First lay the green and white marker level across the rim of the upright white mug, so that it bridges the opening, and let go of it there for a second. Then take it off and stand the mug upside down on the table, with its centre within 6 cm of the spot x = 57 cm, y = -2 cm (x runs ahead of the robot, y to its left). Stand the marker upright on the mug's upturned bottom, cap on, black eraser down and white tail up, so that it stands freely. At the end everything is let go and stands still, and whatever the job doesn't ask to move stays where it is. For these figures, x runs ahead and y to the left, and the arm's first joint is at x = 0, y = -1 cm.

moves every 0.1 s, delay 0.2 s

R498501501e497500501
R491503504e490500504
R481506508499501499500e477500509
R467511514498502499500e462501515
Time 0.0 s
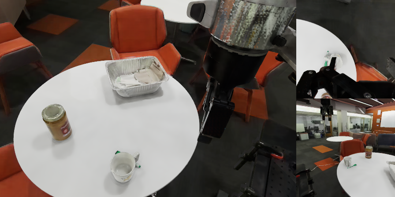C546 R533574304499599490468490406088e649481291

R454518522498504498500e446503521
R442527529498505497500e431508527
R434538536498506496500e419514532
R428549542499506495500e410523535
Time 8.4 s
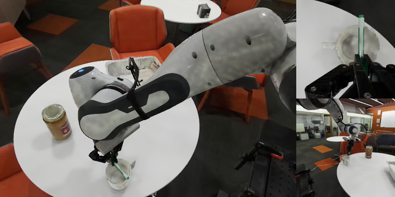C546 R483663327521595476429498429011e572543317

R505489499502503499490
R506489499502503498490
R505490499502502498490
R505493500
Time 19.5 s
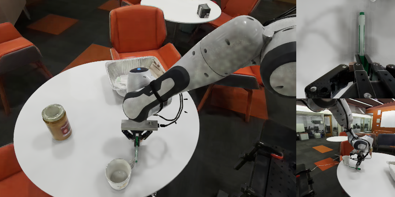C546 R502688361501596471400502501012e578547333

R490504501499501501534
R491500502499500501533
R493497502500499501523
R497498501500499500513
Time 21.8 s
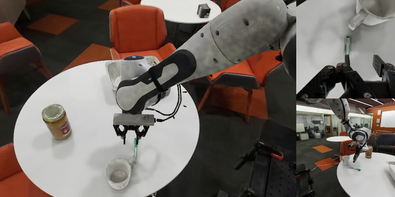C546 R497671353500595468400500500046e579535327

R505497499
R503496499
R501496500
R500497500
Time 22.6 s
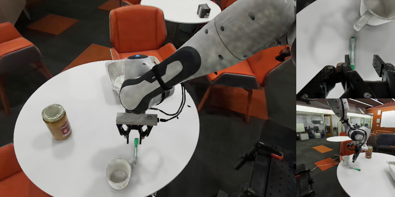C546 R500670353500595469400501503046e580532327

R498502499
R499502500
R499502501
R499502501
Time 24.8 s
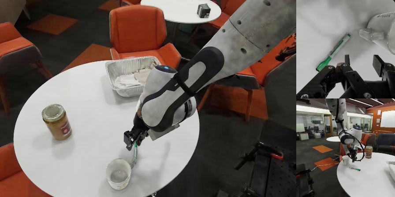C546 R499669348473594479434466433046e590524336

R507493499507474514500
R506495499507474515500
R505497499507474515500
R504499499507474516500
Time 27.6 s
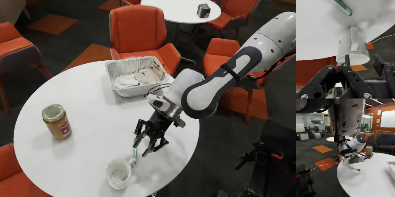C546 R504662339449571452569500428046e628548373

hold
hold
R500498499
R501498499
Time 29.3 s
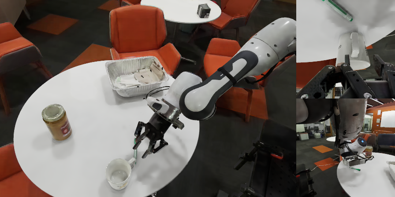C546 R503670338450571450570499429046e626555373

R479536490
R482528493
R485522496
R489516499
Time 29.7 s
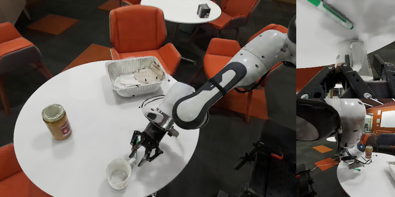C546 R500678334451570448571498430046e622562372

R492512502
R494510503503500501500
R495509503503500500500
R495509502503500500460
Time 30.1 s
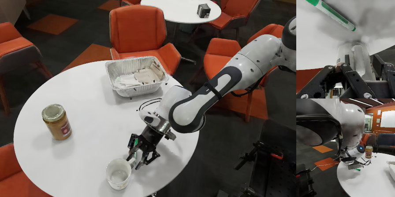C546 R498679334451570448571498430046e620564371

R495509501503500500460
R496508500502500500460
R496506500502501501468
R498503501501501501479
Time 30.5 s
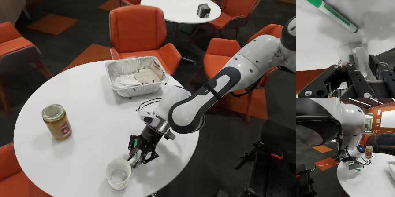C546 R497680334451571449571499430019e619564371

R499502501500501500484
R500502501500500500484
R500502501500500500484
R500502501
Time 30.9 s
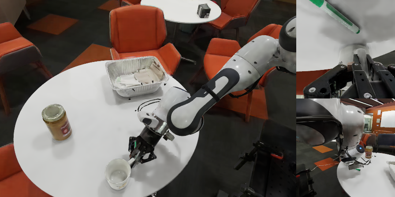C546 R497681334450571450571500430016e618564371

R500502501
R500502501
R500502501
R500498501
R500493501
R501487501
R501480501
R501473501
R501466501
R501458500
R503451498
R506446496
R509443494
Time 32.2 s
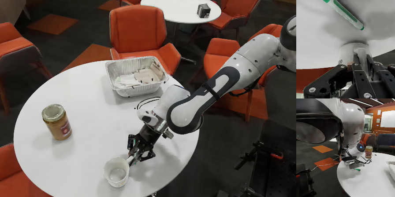C546 R495676336449571451571503430016e618561371

R511445493498500497490
R513447492498500497490
R514458491498499496490
R514468491497499496490
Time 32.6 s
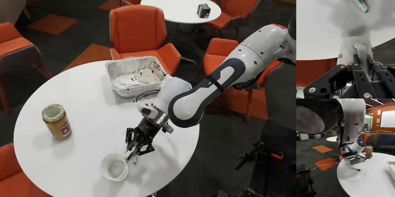C546 R493667337448570452570504429016e620556371

R514476491497499496490
R513479491497499497490
R512480491497499497490
R511480492497499497490
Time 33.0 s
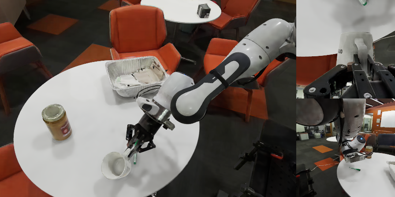C546 R494664336448571452571503429016e621553371

R509481494498500497490
R507485496
R505491498
R502497499
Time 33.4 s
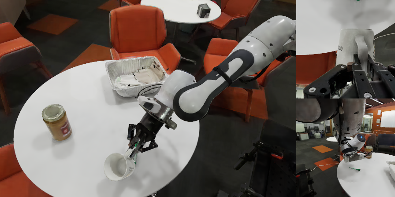C546 R497659335450571450571500430016e623550371

hold
R498502501
R497503501
R497503501
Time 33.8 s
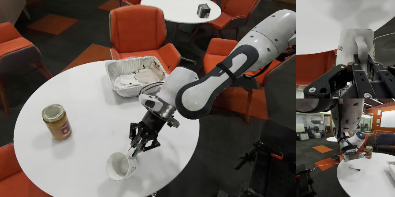C546 R498658334451571450571499430016e623547371

R497503501
R497503501
R497503501
R497503501
R497503501
R496503501
R496502501
R496502500
R497501500
R498501499
hold
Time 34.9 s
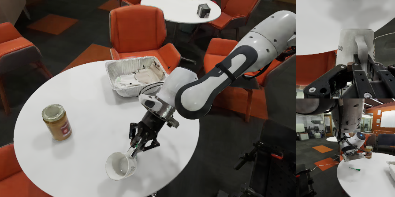C546 R497659334450571450571499429016e623548371

hold
hold
hold
hold
R504498506503498498490
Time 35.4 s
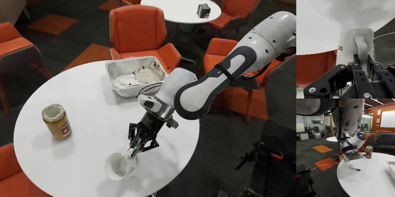C546 R497659334450571450571499429016e623548371

R508496512506497495490
R513494518510495491490
R519492523514493487490
R524489529518491483490
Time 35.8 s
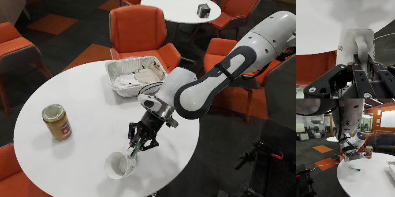C546 R497659337452573451572501430016e621544370

R528487534521491481490
R531487538523491479490
R533488540525491478490
R534490541525492479490
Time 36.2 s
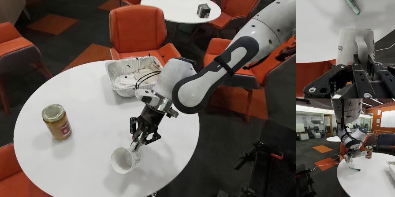C546 R501657343464584459578502437016e618535365

R534492542526492479490
R534493543526493480490
R534494543526493481490
R534494544527494482490
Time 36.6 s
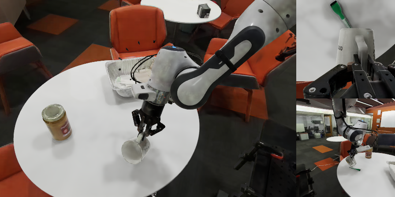C546 R508656353482595476584502446016e611523356

R534494544527494483490
R535494544527494484490
R534494544527494484490
R534494544527494485490
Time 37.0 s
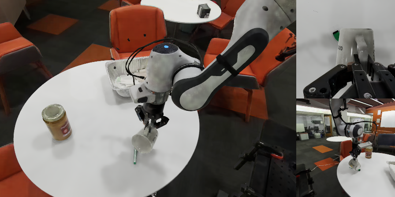C546 R515657363497600498589502455016e606517347

R534495544528494486490
R533497543528495487490
R531497540526496489490
R527496533521497491490
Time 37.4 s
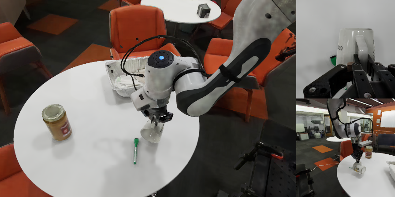C546 R522659373507597522593501464016e601515341

R524495530518498493490
R522495527516499494490
R522495525515499495490
R520495521513500495490
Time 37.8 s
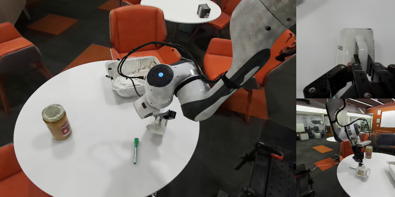C546 R526660380512592538595501470016e597515337

R519496518512500496490
R519497516511501496490
R519498516511501496490
R519499516511501496490
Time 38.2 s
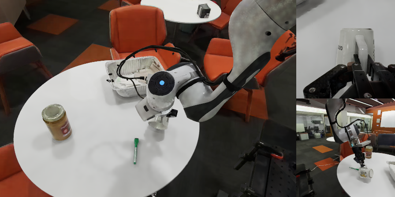C546 R527660384512588546596501472016e595516335

R518499515510501496490
R516498513508502497490
R514497511506502498490
R513496510506502498490
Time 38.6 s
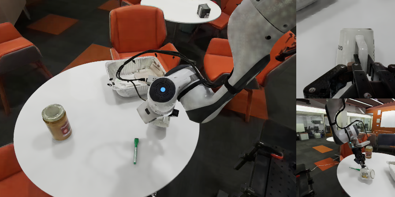C546 R529661386514585551597500474016e594516334

R513496510505502498490
R513496509505503498490
R513496509505503498490
R511497507504502499490
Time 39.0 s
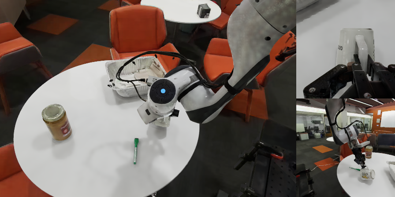C546 R530661386514585552596500474016e594516334

R507497504503501499490
R505497501
R502497500
R500497499
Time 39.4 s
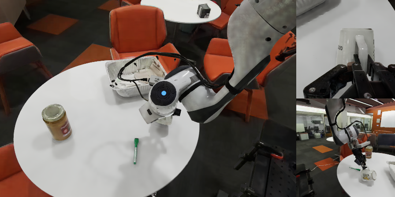C546 R532661388516582554596500472016e594516334

R500497500
R500497500
R501497500
R501498500
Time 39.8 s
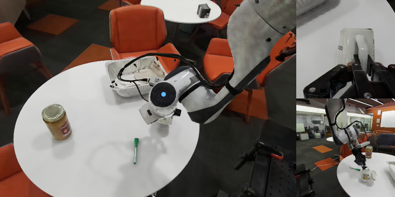C546 R532661388516582554596500472016e594516334

hold
hold
hold
hold
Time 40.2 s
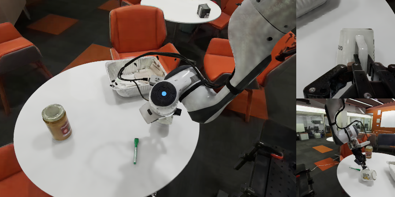C546 R532660388516582555596500472016e594516333

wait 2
R498504495502500500490
R496508489505500499490
R494514480509500498490
R491519472512500497490
R488524467512500497490
R486527465512500497490
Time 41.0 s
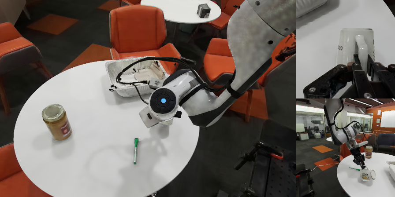C546 R532661384517578560596500472016e591516330

R485529467509501497490
R484530470507501498490
R483533474504501499490
R484536475
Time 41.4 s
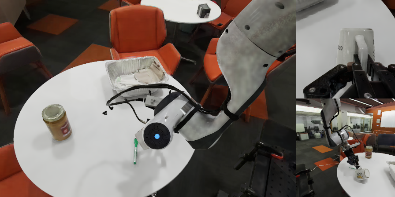C546 R529666371519570569596500473016e584521323

R486540476
R487547474
R489550475497502501490
R492552478497503500490
